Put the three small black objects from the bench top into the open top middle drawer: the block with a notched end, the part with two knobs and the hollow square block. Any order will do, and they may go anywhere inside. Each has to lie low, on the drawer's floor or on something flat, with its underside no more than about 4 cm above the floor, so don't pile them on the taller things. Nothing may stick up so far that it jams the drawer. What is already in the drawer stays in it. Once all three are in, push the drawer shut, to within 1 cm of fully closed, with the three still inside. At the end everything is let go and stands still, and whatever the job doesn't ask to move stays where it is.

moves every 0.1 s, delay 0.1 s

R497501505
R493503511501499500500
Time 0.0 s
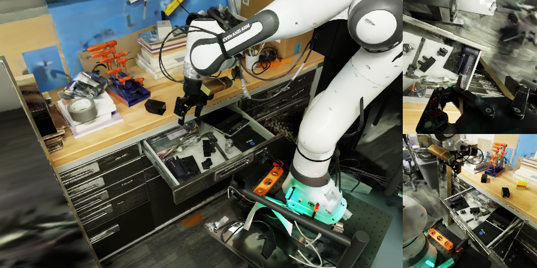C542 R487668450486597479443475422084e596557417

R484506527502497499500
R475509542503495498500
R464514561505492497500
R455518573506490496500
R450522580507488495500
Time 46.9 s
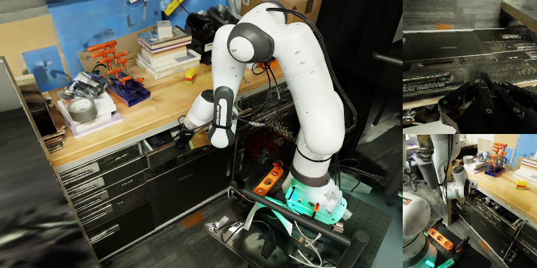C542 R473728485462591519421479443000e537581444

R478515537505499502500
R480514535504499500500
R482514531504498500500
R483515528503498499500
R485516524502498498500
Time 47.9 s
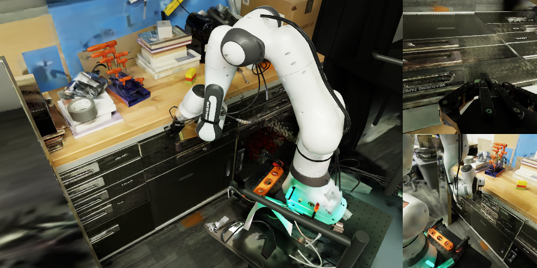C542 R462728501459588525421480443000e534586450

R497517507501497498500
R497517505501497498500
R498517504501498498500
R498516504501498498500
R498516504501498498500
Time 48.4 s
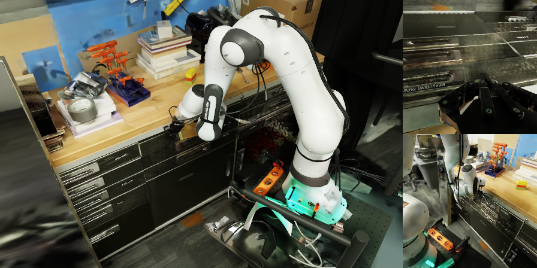C542 R461728501459588525421480442000e534587451

R497514504
R497510504
R497505505
R498500505
R498497505
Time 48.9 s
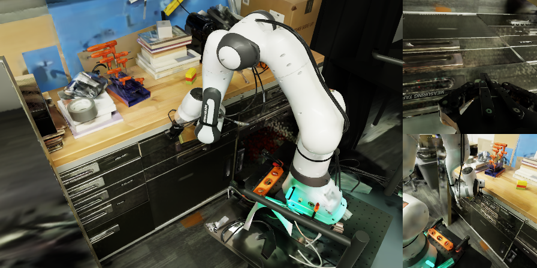C542 R461733501461589524422482440000e532590452

R498496505
R498496505
R501495502500501501514
R503494498
R510490488500501501528
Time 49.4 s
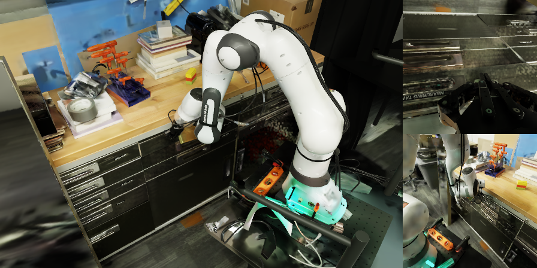C542 R461733501461589524422482440006e531590451

R518485478500501501519
R524478468500501501540
R530471460500501500540
R530470462500501500540
R528471468500501500540
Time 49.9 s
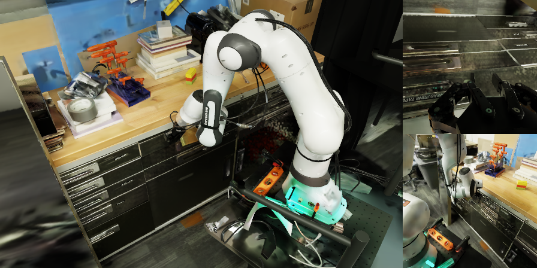C542 R463731496460588525422482440043e532588448

R524477477499501500536
R520482485499501500528
R517486490499501500519
R515488491500501500510
R514489491
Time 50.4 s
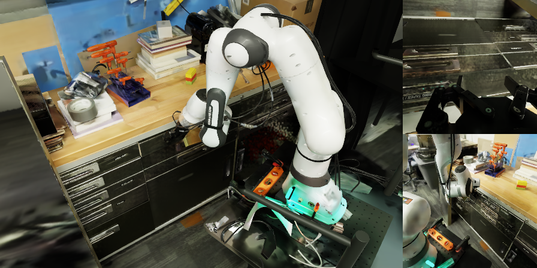C542 R467727491460588524422482439083e534583444

R514489491
R512490491
R510493492
R507497494
R504500498
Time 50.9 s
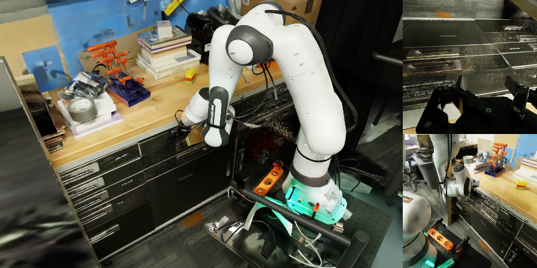C542 R469724489460588525422482440084e536581442

hold
R499502502
R498502502
R497502502
R497502502
R497502502
R497502502
R497502502
R497502502
R497502502
R498503501
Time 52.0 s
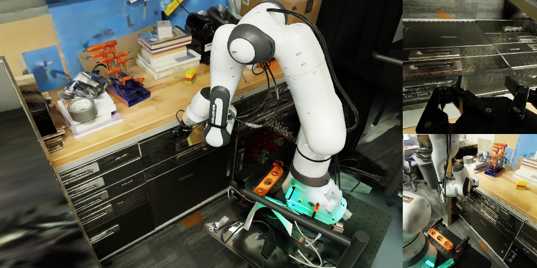C542 R470724489460588525422482440084e537580442

R499503501
R500503500
hold
hold
hold
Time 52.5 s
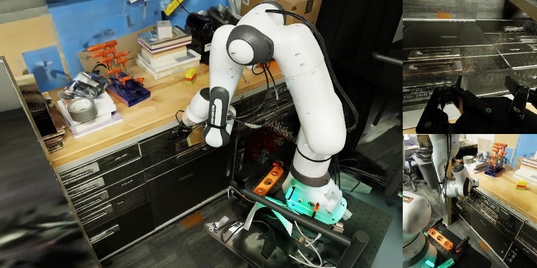C542 R470725489461588525422482440084e536580442

hold
hold
hold
hold
hold
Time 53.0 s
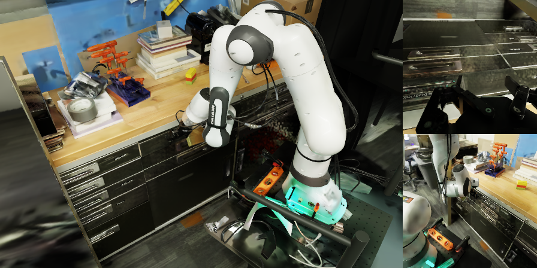C542 R470725489460588525422482440084e536580442

hold
hold
hold
hold
hold
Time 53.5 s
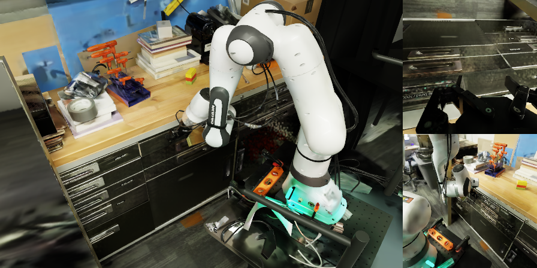C542 R470725489460588525422482440084e536580442

hold
hold
hold
hold
hold
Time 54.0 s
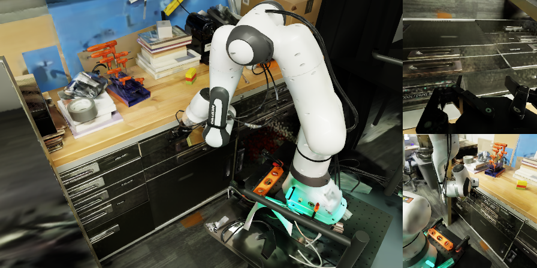C542 R470725489460588525422482440084e536580442

done
